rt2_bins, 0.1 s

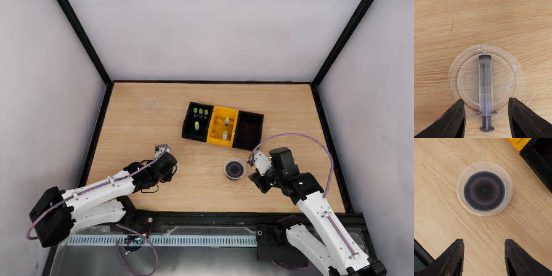R 186 -169 159, 37 43 -83, 76 -65 1, 36. L 209 192 76, 57 -1 -82, -4 -100 -2, 35. Camera -133 -22 968, 49 5 -87, 11 -99 0

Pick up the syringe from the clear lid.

0 128 128 128 128 128 128 158 128 129 127 128 128 128 157
